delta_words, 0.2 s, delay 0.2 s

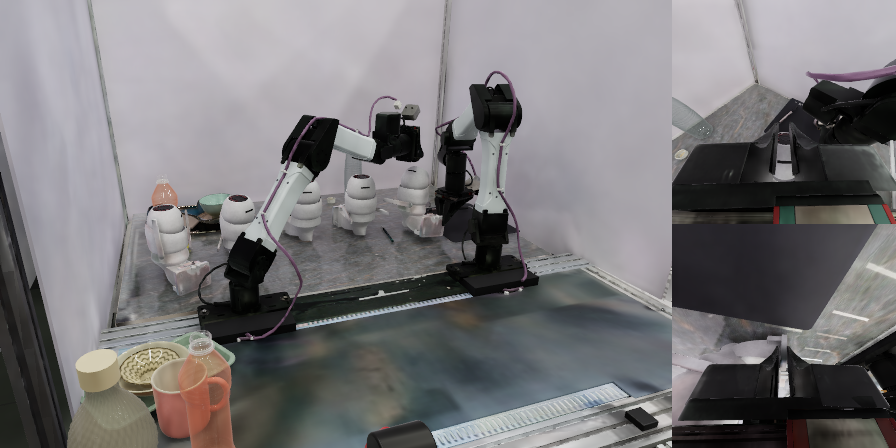R 323 530 1383, 2 100 -1, 57 -2 -82, 11. L 246 346 1472, 61 4 79, 79 -2 -61, 16. Camera 584, 0 37 93, 100 0 0

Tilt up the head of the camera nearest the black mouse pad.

R right 7 down 5 away 1 tipaway 4 cw 1 tipright 7 close 11 L right 0 close 1
